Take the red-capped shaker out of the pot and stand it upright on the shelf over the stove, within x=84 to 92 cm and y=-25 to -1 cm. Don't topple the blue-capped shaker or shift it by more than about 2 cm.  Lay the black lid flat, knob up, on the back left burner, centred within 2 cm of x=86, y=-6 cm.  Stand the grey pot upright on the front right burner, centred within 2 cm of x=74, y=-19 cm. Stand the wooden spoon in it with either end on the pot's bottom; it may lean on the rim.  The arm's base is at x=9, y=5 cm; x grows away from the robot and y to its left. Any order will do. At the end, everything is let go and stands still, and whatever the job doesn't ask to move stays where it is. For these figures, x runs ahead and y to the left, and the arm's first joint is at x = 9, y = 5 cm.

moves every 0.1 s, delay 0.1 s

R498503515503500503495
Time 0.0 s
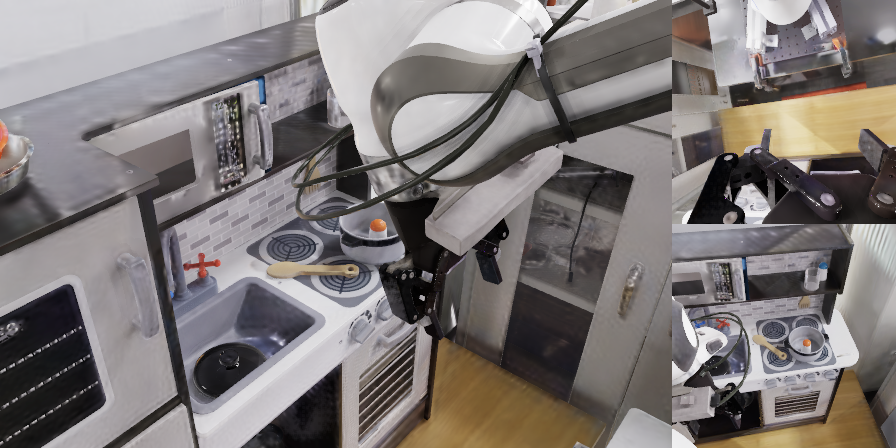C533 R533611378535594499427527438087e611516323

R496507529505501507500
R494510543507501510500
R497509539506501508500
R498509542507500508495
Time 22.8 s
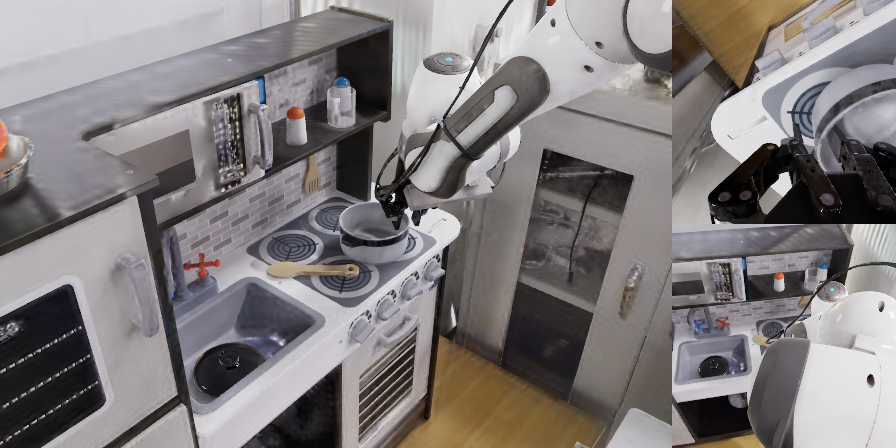C533 R529657493491595529405500470033e586535389

R501498499500501500466
R501498499500501500470
R501498499500501500480
R501498499500501500491
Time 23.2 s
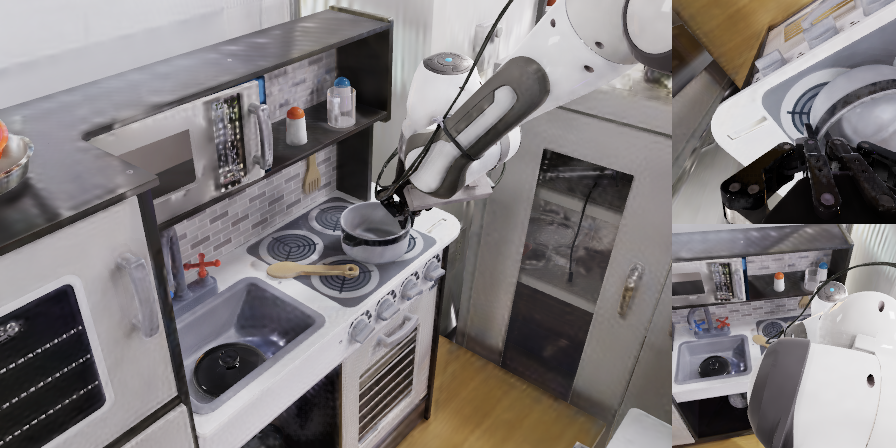C533 R529657493491595529405500470008e586535389

R501498499500501500492
R501498499500501500492
R501498499500501500492
hold
hold
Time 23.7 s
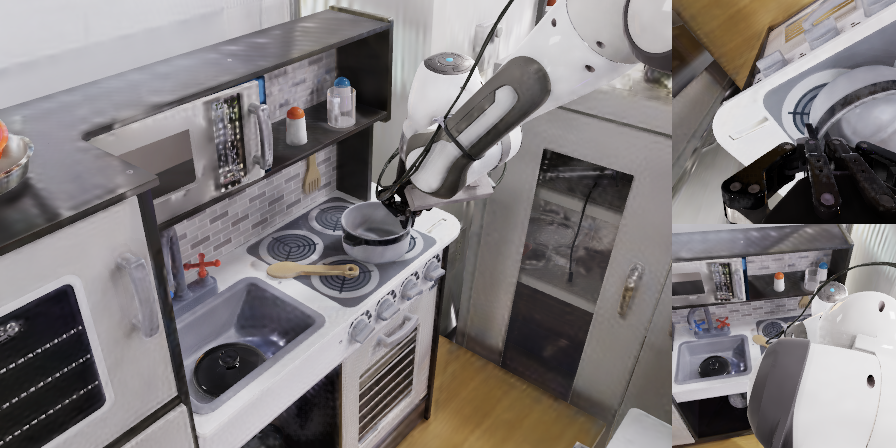C533 R530657493491595530405500470007e587535389

hold
hold
R502490502
R505480503
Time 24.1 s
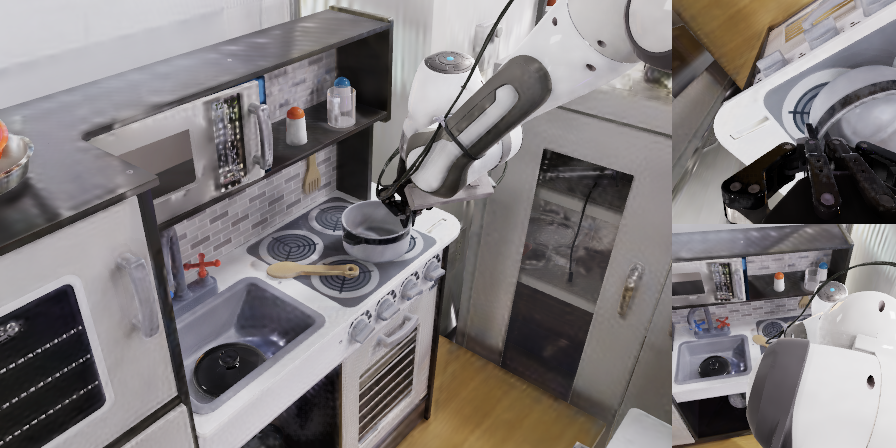C533 R530656493491595530404500471007e587535388

R513482507
R519488508
R521496508
R519502506497498500492
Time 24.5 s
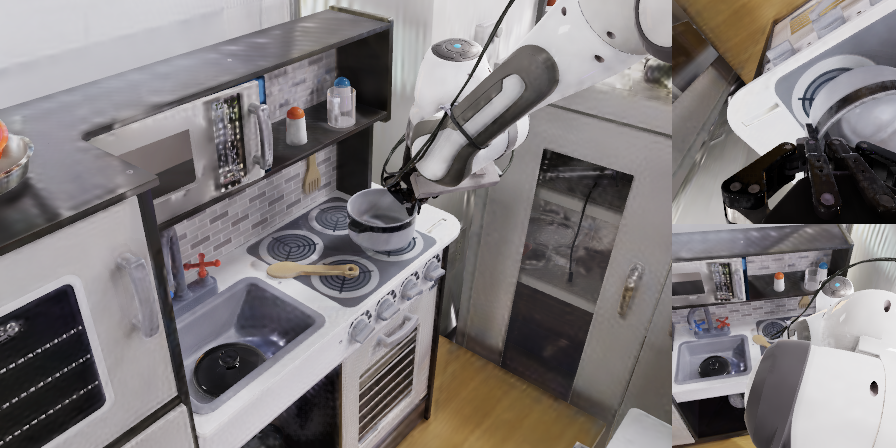C533 R533651496492594532404501473007e588533387

R512507502497498500492
R505509500497497501492
R499512499497497501492
R497513499498497501492
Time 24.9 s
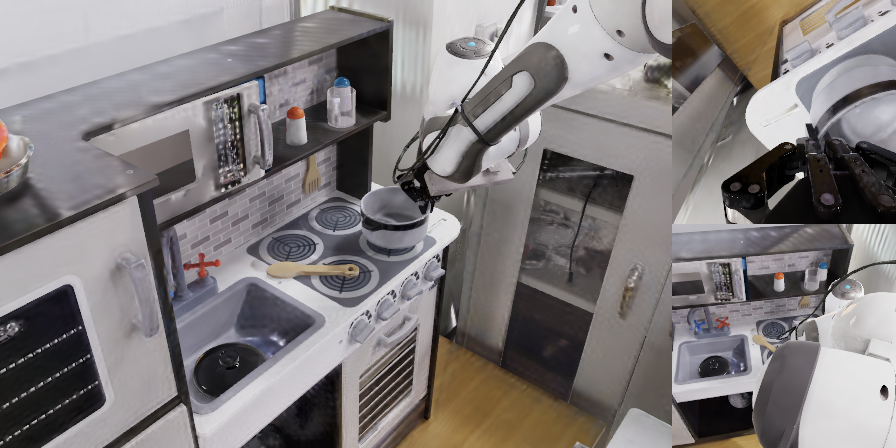C533 R539652497493595531404502473007e590533387

R496514501498498501492
R496515502498498501492
R496513504
R496511505
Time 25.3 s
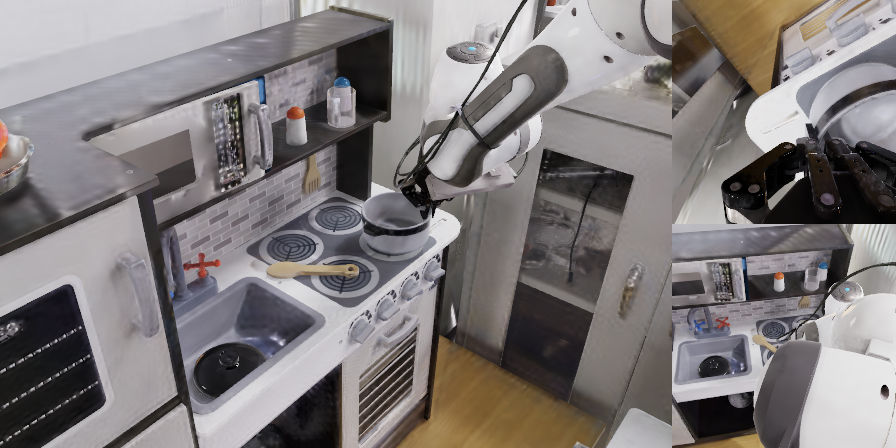C533 R539654496493595530404502473007e590533387

R496509506
R496507506
R496507506
R496506507
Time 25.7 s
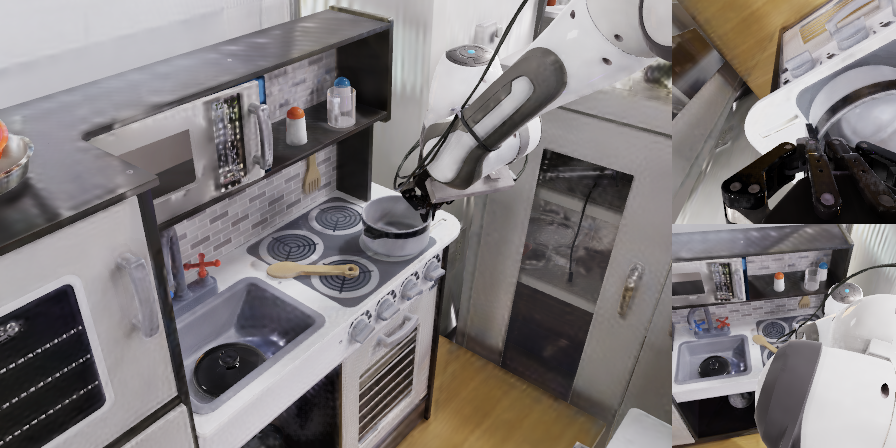C533 R539655496493595529404501472007e590534388

R496504507
R496502506
R497500504
R497499501
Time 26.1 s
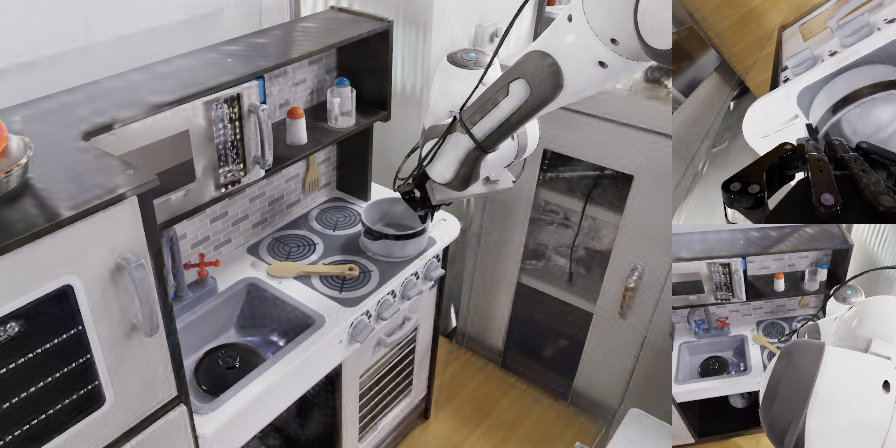C533 R539657497492595529404501471007e590535389

R498499499
R499499498
R500499498
hold
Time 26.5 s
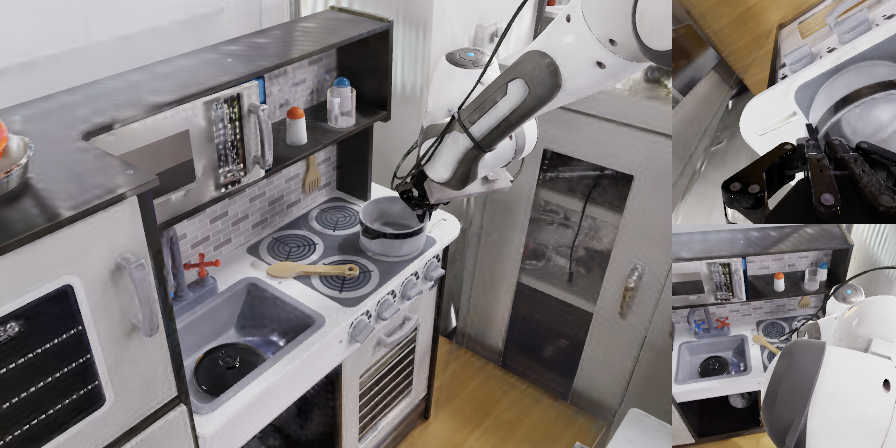C533 R538657498491595529404500471007e590536390

R501499498
R501499498
R501500498
R501500498
R501500498
R501500498
R501500498500500500526
R501500498500500500526
R501500498500500500525
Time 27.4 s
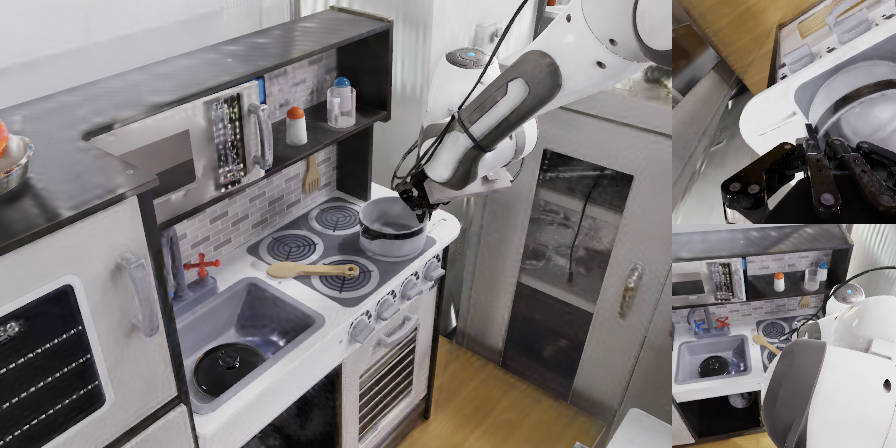C533 R538657498491595529404500471013e590536390

R501500498500500500515
R501500498500500500506
R501500498
R501500498
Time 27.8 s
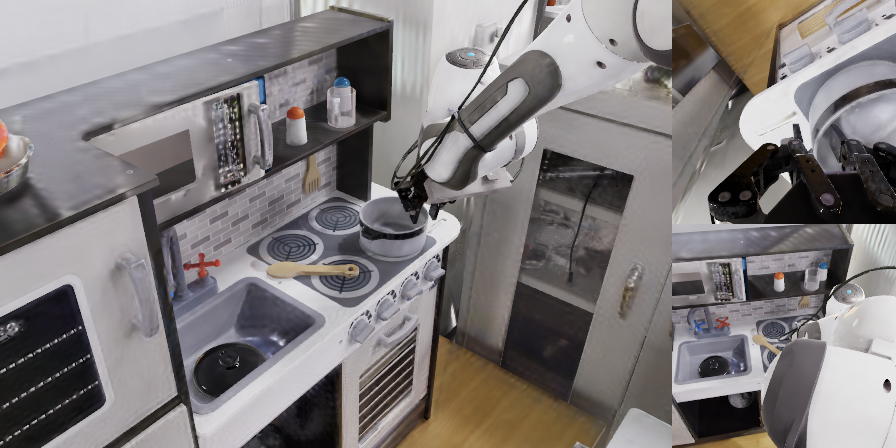C533 R538657498491595529404500471033e590535390

R501500498
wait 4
R500481500
R500464499
R495455494501494500500
R490454487500488499500
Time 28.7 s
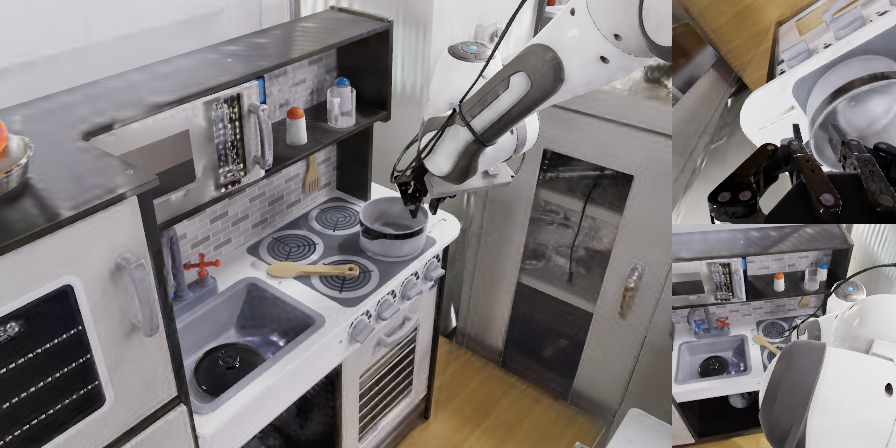C533 R537652498490595530404499471034e590534388

R484469480500481499500
R479485475499477499500
R477498474499474499500
R475504475500473499500
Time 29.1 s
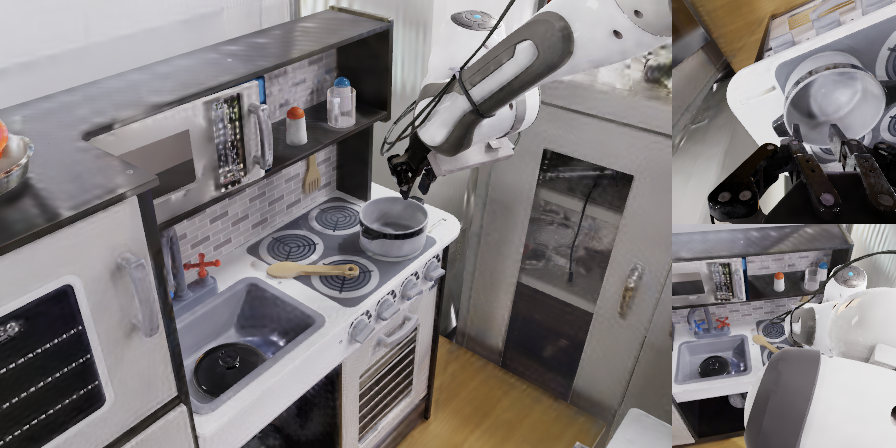C533 R531642493484594529411499454034e592529382

R475504477501473499500
R474503479501473500500
R472501481502472502500
R472501482502472503500
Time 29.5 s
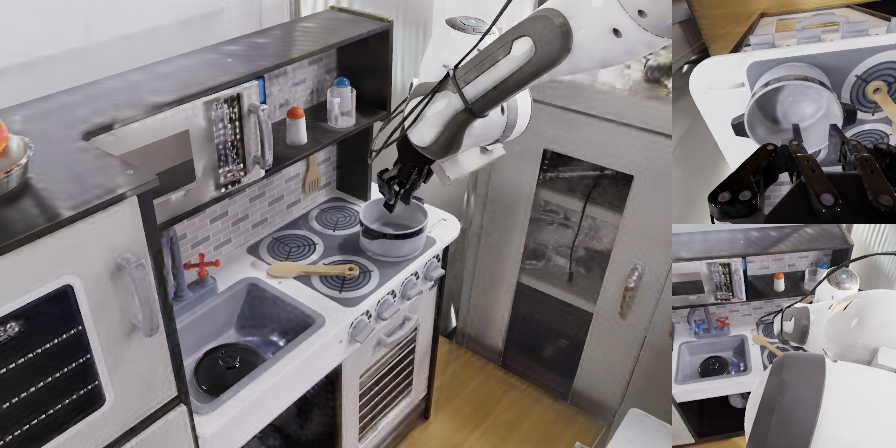C533 R523643485477594524428500431034e594528382

R471501483503473503500
R471503484503473504500
R469504484502473504505
R468505485502473505505
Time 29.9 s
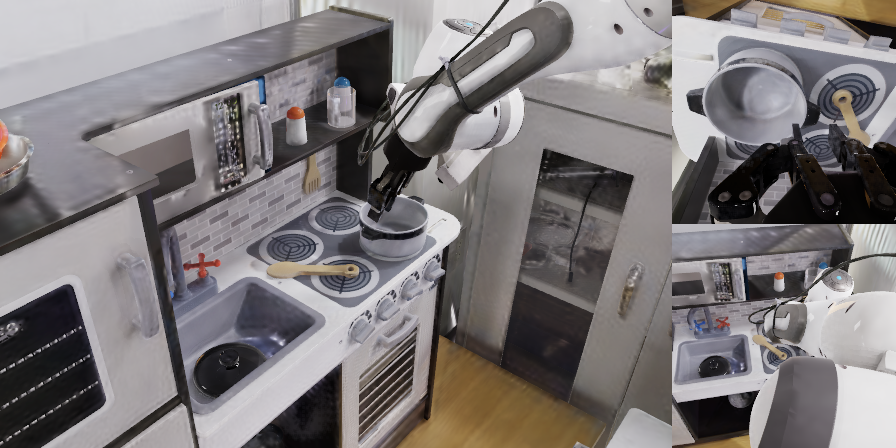C533 R515642478470593518450501413034e595528382

R476504493501481505500
R478504494500482505500
R480503495500483504500
R479502495499484504500
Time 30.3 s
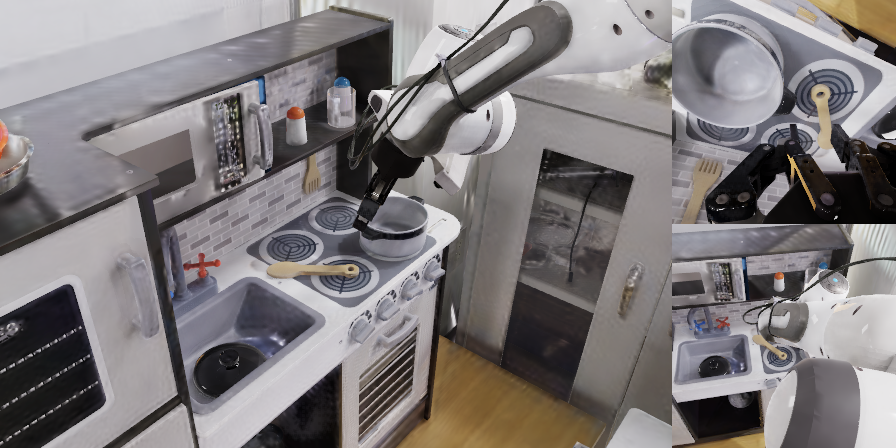C533 R508643473463592513470501405039e597529384

R483502498499488504500
R484500500498490504500
R485500502498491504500
R485499502498491503500
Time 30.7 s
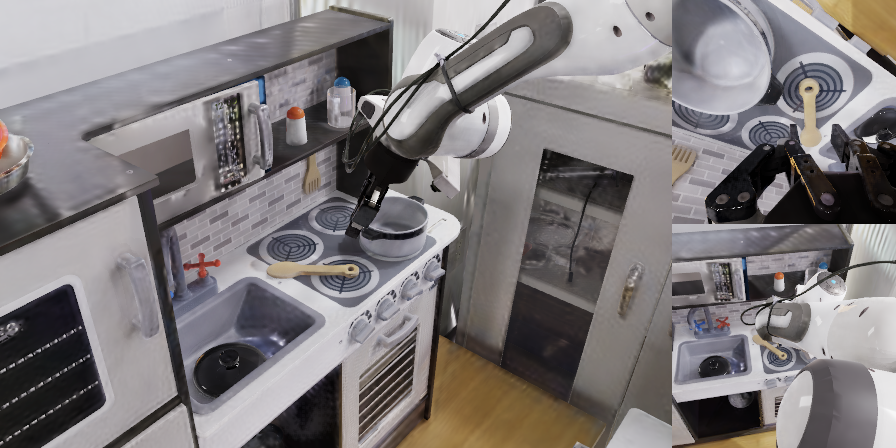C533 R504643469460591509482502402039e599531385

R485499503498491503500
R485499503498492503500
R486499504498492504500
R487499505498493504500
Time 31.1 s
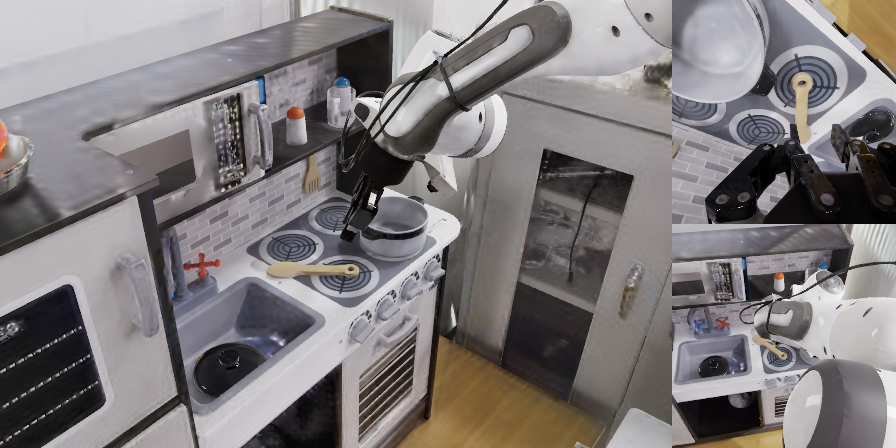C533 R501644467459591505491502400039e599532387

R490499507498495503500
R492499508498497503500
R493498509498498502500
R493498509
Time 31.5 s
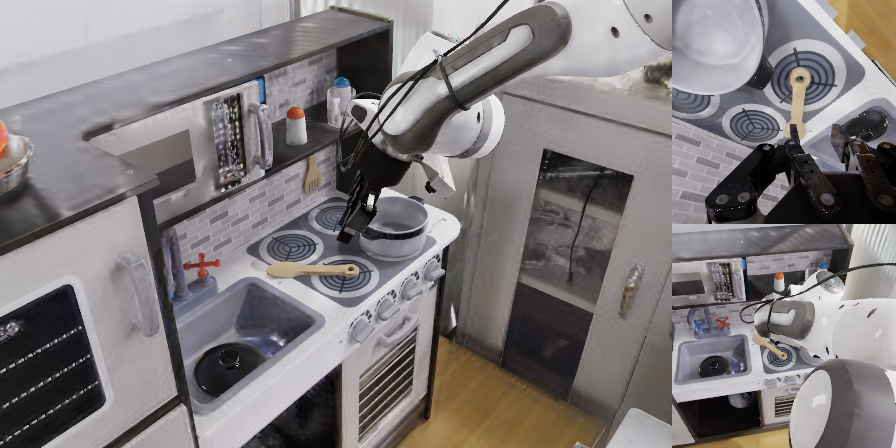C533 R500644466458591504495502400039e600533388

R494498509
R494498509
R494499508
R496500506
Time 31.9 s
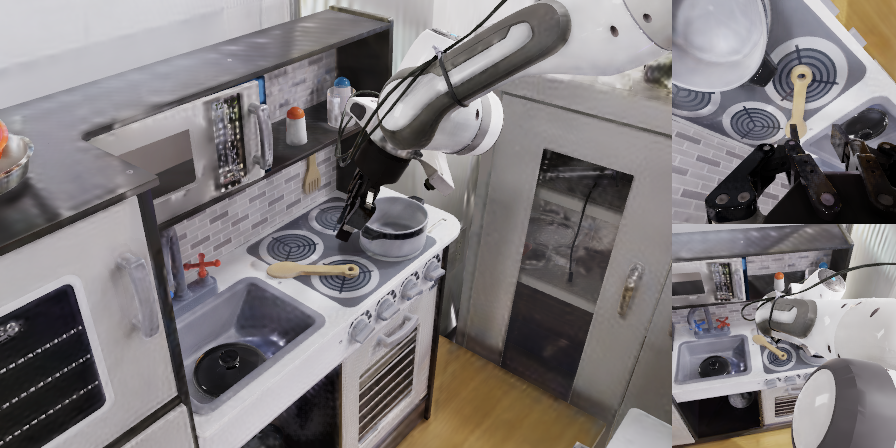C533 R499643467457590502496501400039e600533389

R497501503
R498501501
hold
hold
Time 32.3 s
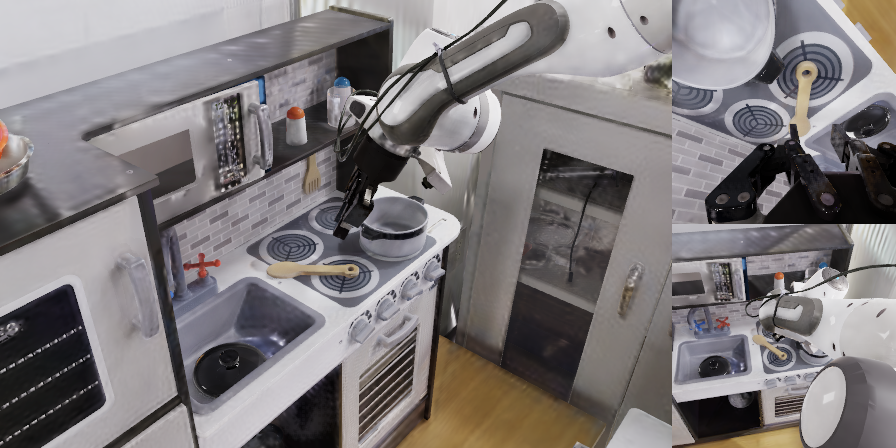C533 R498643469455590501496499400039e601535391

hold
hold
R502500500
R503500500
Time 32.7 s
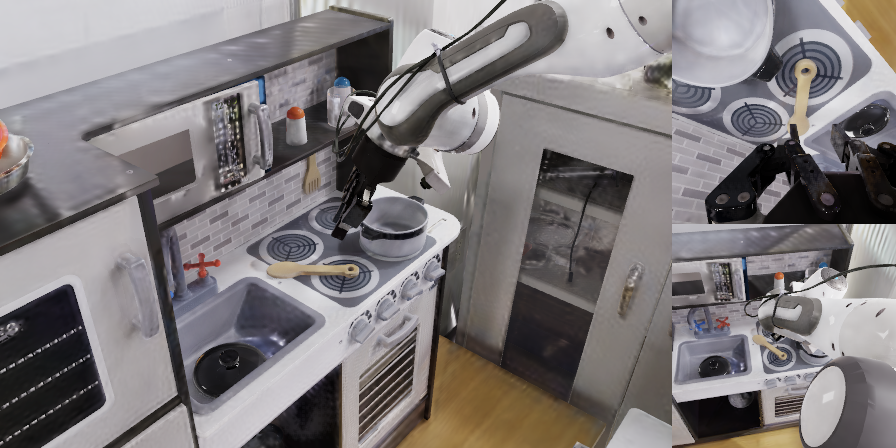C533 R498643468455589501496499400039e600535391

R503500500
R503500500
R503500500
R499514501
R495528501501502499500
R493532501
R489536502500503501500
